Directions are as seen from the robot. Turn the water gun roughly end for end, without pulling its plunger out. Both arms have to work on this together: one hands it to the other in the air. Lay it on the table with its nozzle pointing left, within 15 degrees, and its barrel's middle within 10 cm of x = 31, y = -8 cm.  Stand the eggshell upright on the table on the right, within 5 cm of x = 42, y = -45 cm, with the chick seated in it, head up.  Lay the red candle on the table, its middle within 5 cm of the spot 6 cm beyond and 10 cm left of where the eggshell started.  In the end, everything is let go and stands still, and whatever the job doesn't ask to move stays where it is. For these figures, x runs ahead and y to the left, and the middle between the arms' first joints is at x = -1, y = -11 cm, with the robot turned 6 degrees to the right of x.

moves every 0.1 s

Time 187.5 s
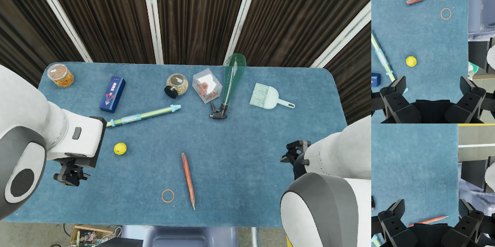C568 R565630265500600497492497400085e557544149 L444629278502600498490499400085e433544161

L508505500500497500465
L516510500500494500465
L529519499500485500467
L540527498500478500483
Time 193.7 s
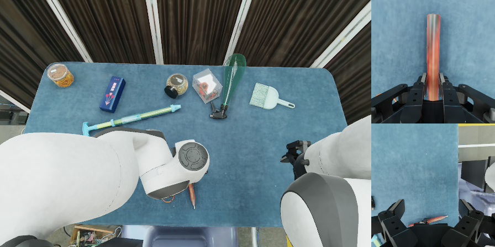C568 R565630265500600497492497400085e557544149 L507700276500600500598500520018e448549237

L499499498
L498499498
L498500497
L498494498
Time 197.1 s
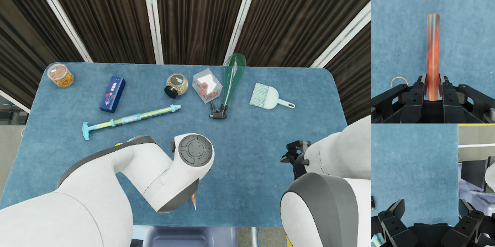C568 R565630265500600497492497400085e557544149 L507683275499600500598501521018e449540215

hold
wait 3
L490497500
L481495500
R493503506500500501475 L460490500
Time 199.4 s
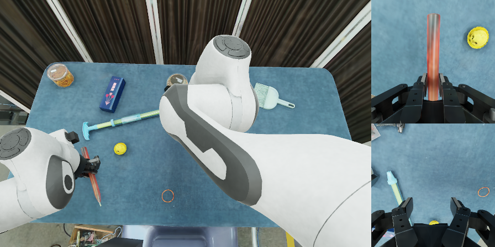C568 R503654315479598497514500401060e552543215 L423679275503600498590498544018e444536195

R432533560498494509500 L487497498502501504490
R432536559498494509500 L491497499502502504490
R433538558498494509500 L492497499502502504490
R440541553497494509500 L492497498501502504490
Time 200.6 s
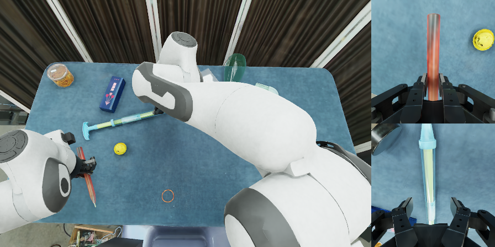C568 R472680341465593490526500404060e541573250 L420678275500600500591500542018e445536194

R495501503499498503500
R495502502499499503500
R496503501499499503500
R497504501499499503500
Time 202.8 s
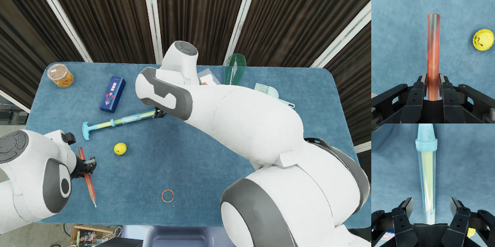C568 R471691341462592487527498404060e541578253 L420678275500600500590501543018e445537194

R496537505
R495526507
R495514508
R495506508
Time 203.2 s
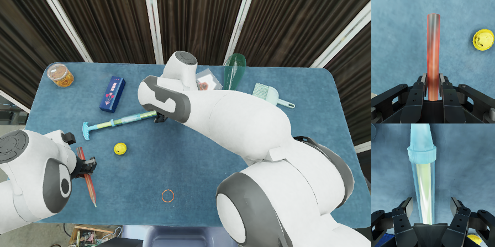C568 R471699340462592487527498404060e541583255 L420678275500600500590501543018e445537194

R495502508
R496502507
R496502507
R496503506
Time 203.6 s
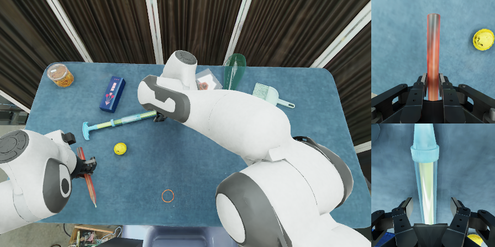C568 R471698341462592488527499404060e540583255 L420678275500600499590500543018e445537194

R497504505502499499460
R498504504501499499460
R500504503501500499460
R502502502500500499460
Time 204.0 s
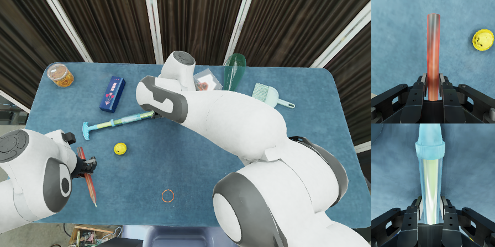C568 R470699342462592489528500404027e540584256 L420678275500600499590500543018e445536194

R502501501500500499471
R502501500500500499474
R502501500500500499474
R502501500500500499474
R502501500
R502501500
R502501499
R502501499
R502493499
R502485499
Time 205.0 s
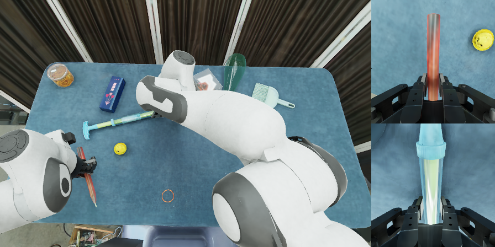C568 R470699342462592489528500404026e539584255 L420678275500600499590500543018e445536194

R502468499
R501452498
R505431490499502499490
R510416483499506499490
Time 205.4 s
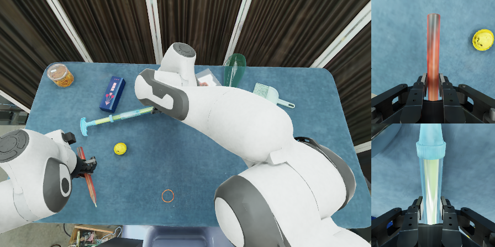C568 R470689344462592490527501404026e540579253 L420678275500600499590500543018e445536194

R526423463498514499490
R541435442498521500490
R554459423497528500490
R562477412497533500490
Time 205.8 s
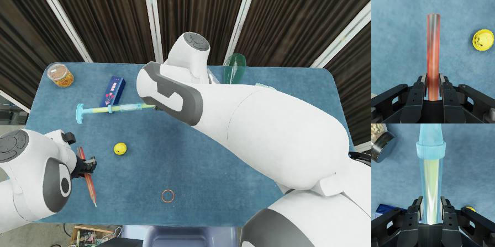C568 R478672337461592498509501400026e545562241 L420678275500600499590500543018e445536194

R565488406498535500490
R565492404498536499490
R565492406499537499490
R564490408499537499490
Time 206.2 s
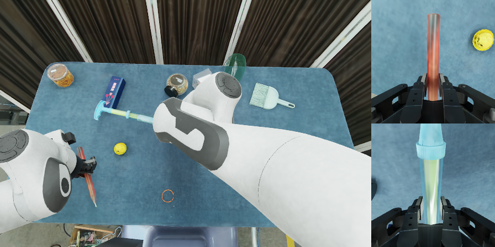C568 R495672316461592510474500403026e549547222 L420678275500600499590500543018e445536194

R560489414499537499490
R558489420500537499490
R550490431500535499490
R544492440500533499490
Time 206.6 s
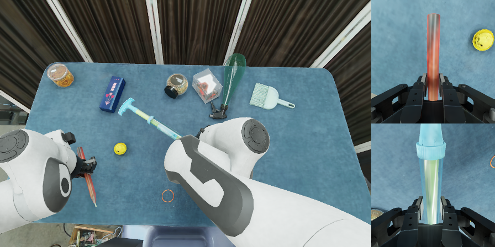C568 R510671297467592522442499418026e552539204 L420678275500600499590500543018e445536194

R534493452500526499490
R527494462501520499490
R519495472501513499490
R513496480501509499490
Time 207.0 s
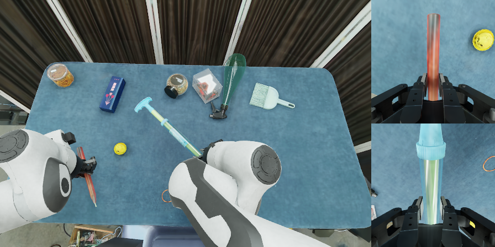C568 R516670289472592526429499429026e552537194 L420678275500600499590500543018e445536194

R510497485501506500490
R508497487501505500490
R508497487501504500490
R508497487501503499490
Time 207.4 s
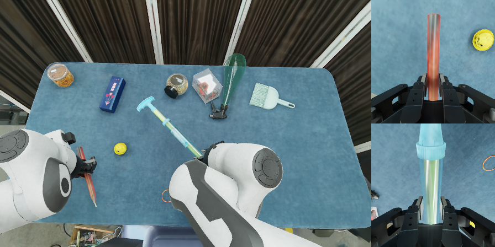C568 R516670288472592527428499431026e552537193 L420678275500600499590500543018e445536194

R507497488
R505497491
R503497495
R502498499
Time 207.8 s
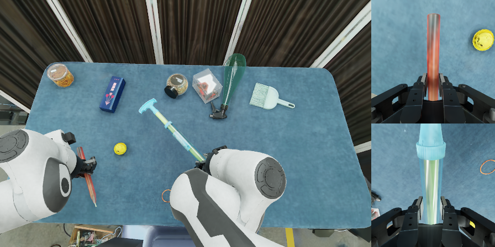C568 R518669285474592528427500432026e553537189 L420678275500600499590500543018e445536194

hold
R500502503
R500503502
R499503502
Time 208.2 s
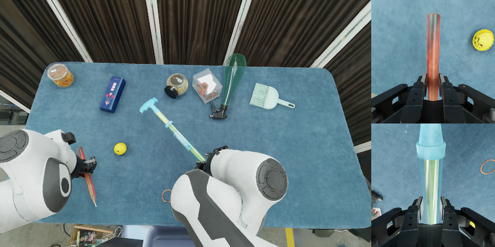C568 R518668285474592529426500433026e553536188 L420678275500600499590500543018e445536194

R498503502
R498503502
R498503502
R498503502
R498503502
R498502502
R498501503
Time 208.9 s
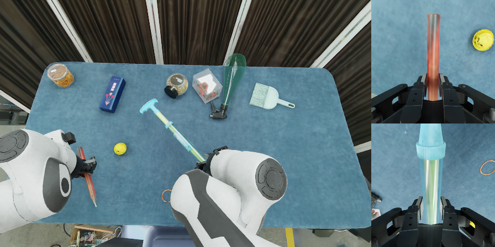C568 R518669285474592528426500432026e552537189 L420678275500600499590500543018e445536194

R498500503
R499500503
hold
hold
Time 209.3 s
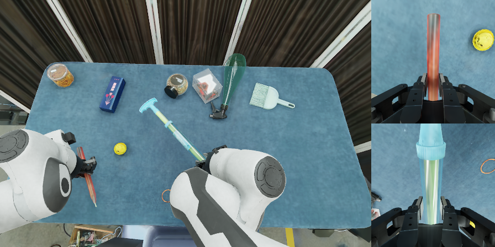C568 R518669286474592528426500433026e552537190 L420678275500600499590500543018e445536194

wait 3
L498500508
L497500517
L492500537
L489501555
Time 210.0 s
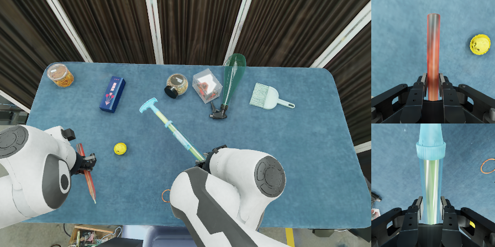C568 R518669286474592528426500433026e552537190 L419677280499600501591501542018e443537197

L486504569
L485508577
L487515574498499497490
L489520569497498497490
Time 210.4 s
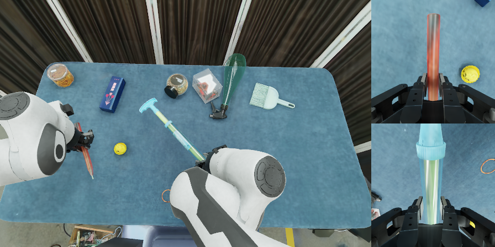C568 R518669286474592528426500432026e552537190 L415676299498600502591501542018e435538211

L491528557497499497490
L493532547498499498490
L493535535
L494535526
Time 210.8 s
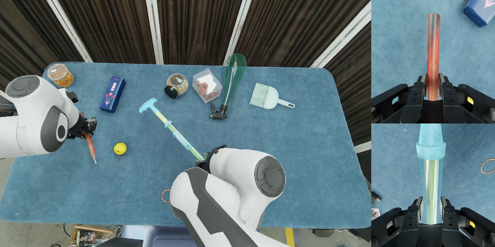C568 R518669286474592528427500432026e552537190 L413684311500600500591500542018e425543226

L496533520
L499531516
L501527513
L501524511
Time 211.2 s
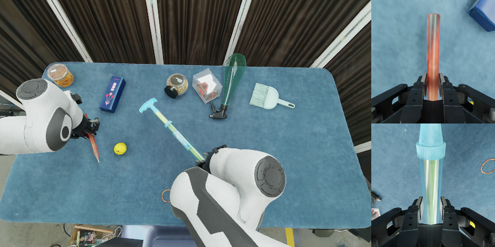C568 R518669286474592528426500432026e552537190 L412692314500600499591500543018e421547233

L501521509
L500519509
L500517508
L500515508
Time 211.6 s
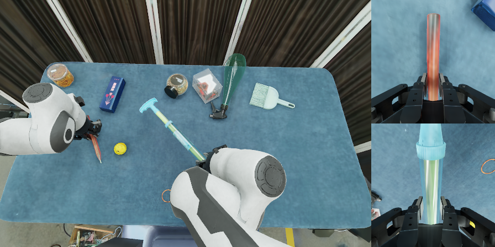C568 R518669286474592528426500432026e552537190 L412697314500600499591500542018e419549237

L500511508
L500508508
L500505508
L500504508
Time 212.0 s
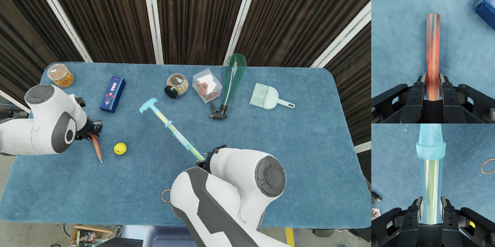C568 R518669286474592528426500432026e552537190 L412698315500600499590500543018e418550238

L501504507
L501503505
L500502502
L500501501
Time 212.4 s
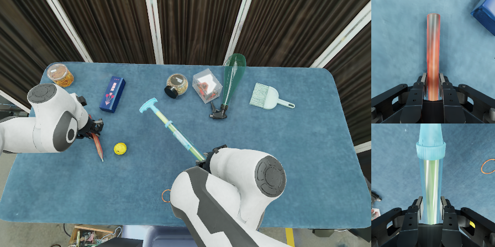C568 R518669286474592528426500432026e552537190 L412699316500600500590500543018e418551240

L499499499500500500532
L500498499500500500532
L500497499500500500532
L500497499500500500522
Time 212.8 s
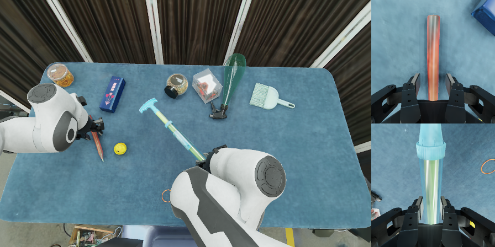C568 R518669286474592528426500432026e552537190 L412700316500600500590500543045e418552240

L500489499500500500509
L500482499
L500466498
L501451496
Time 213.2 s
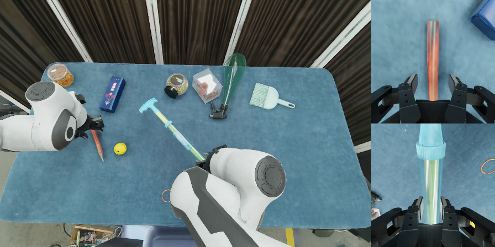C568 R518669286474592528426500432026e552537190 L411697318499600501590500543050e419550238

L504431493498499499515
L505417491499499499515
L513410489499498498514
L522409486499498498500
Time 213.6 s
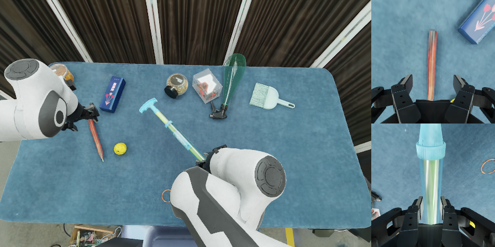C568 R518669286474592528426500432026e552537190 L412675319498600500589502547065e426543226

L540418484499497498500
L555429483499496497500
L571448482499495497500
L582464482499494497500
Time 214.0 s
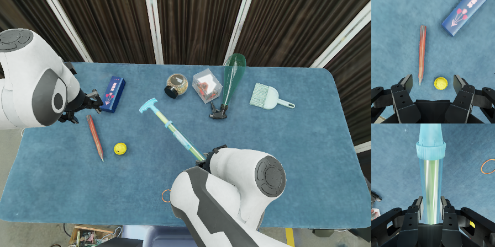C568 R518669286474592528426500432026e552537190 L426654318497600501587502550065e437538212

L588481481499493497500
L589492480499493496500
L588499479498493496500
L585502478498492497500
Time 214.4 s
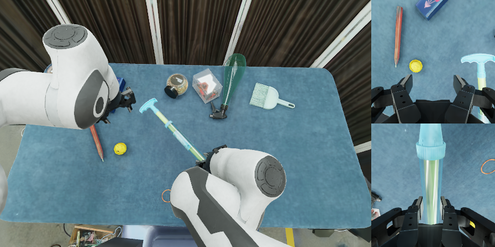C568 R518669286474592528426500432026e552537190 L453651316498600502583501556065e442537208

L583502478498492497500
L583501480498492497500
L578501483498493497500
L574501487498493497500
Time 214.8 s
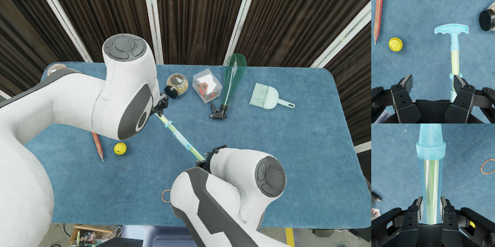C568 R518669286474592528426500432026e552537190 L478650311498600503578500562065e445537207

L562503490497493497500
L552505493496494497500
L537506495496496498500
L527506496496497499500
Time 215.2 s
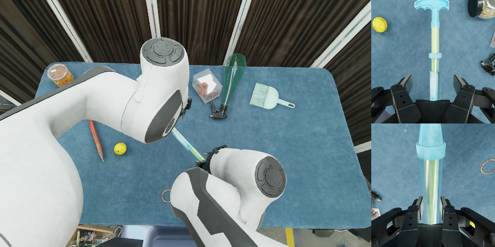C568 R518669286474592528427500432026e552537189 L494650310500600503574498567065e446538210

L515505496496499500500
L508504496497500500500
L504503495497500500500
L502502495
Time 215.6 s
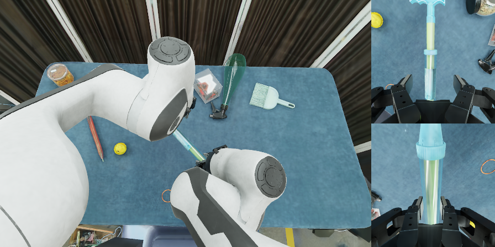C568 R518669286474592528427500432026e552537189 L496651310501600502573498568065e446539213

L501502494
L501502494
L502502495
L502501497
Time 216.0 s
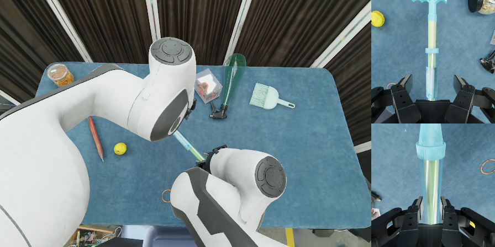C568 R518669286474592528427500432026e552537189 L497651309500600500573499568065e446539213

hold
hold
hold
hold
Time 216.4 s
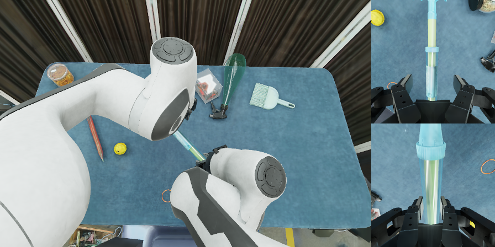C568 R518669286474592528427500432026e552537189 L497652309500600500574500568065e446539213

hold
hold
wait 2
L501507498
L501515496500501500500
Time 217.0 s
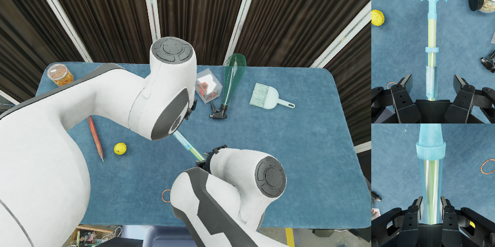C568 R518669286474592528427500432026e552537189 L497652309500600499574500568065e446539214

L501529495
L501542494
L500547495
L501547496
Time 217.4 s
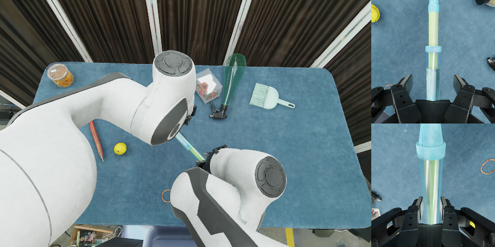C568 R518669286474592528427500432026e552537189 L497661308501600498574501568065e444540219

L501537497
L501528499
L500516500
L499508500503501501500
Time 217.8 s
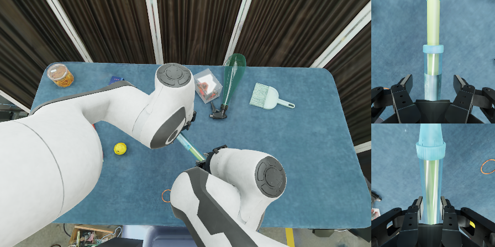C568 R518669286474592528427500432026e552537189 L498670307502600497574501568065e443542225

L498504500503501502500
L498502501503501502500
L498502501503501502500
L498502501503501501500
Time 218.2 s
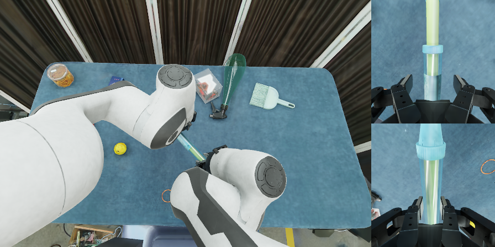C568 R518669286474592528427500432026e552537189 L498670307501600498574501567065e443542226

L498501500503501501460
L498501499502500501460
L497501498501500501460
L497499498501500500460
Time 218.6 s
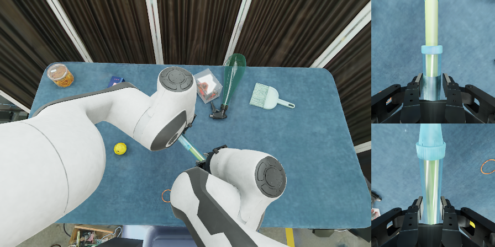C568 R518669286474592528427500432026e552537189 L498671307500600499574500567029e444542226

L498498499501500500468
L498498500501500500474
L498497500500500500474
L498497500500500500474
L498498500
L498498500
L498498500
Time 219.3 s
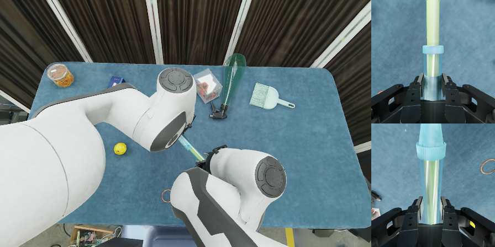C568 R518669286474592528427500432026e552537189 L498671307500600500574500567026e444542225

L499498500
hold
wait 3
R500501499500501500534
R501500499500501500534
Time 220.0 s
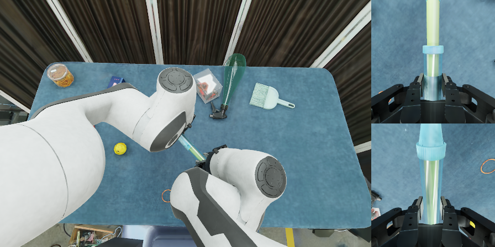C568 R518669286474592528427500432031e552537189 L497670307500600500574500567026e444542225

R501500499500501500534
R501499499500501500525
R503491496500501500513 L502501497
R506483494 L503501497
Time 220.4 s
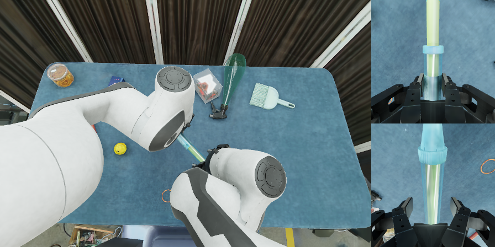C568 R518668286474592528427500432060e553537187 L497670308500600500574500567026e444542225

R515466487 L503501497
R524451481 L503501498
R542445474501500500500 L506501494500503500490
R556444468501499499500 L508502489500506500490
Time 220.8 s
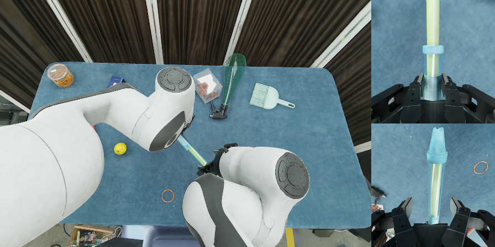C568 R524657282473593526428498430060e554538172 L497670307500600499575500566026e444542225

R570457465501496499500 L510502485500514500490
R577471465501494498500 L510502484501520500490
R580485467501491498500e489522448 L510501484501526500490
R579495470500489497500e486515469 L510501484502530500490
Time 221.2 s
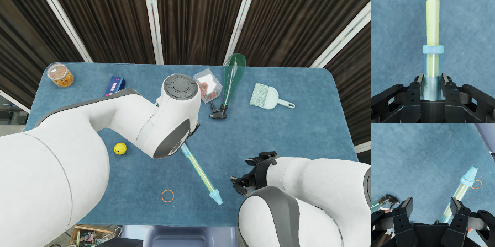C568 R546648272473593523432498426060e554544150 L500671302499600498588501548026e445541223

R579499473500487497500 L510501485502532499490
R578500475499487497500 L511501485502533499490
R577499477500486497500 L511501485502533499490
R576498478500486497500 L511501485502533499490
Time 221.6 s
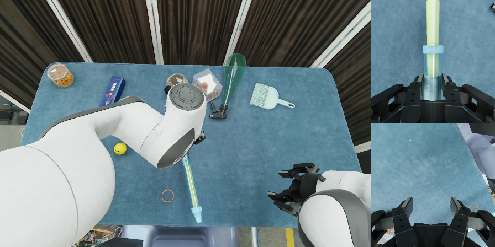C568 R570649263473595518442499418060e551545148 L503672296499600498599501515026e446541221

R576495480500486498500 L511501485502533499490
R577495482499486498500 L511501485502533499490
R574496485498486498500 L511500486502534499490
R571499487497486497500 L512500486502534499490
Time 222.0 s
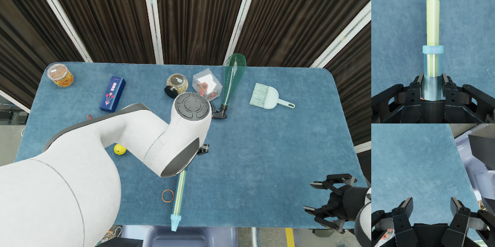C568 R592648255474595515453502412060e551544150 L505673291499600497598500479026e447540218

R561501491497487497500 L512500486502534499490
R553502493496487498500 L513501485503533499490
R541502497497489499500 L512502485503533498490
R533501499497491499500 L512503485502533498490
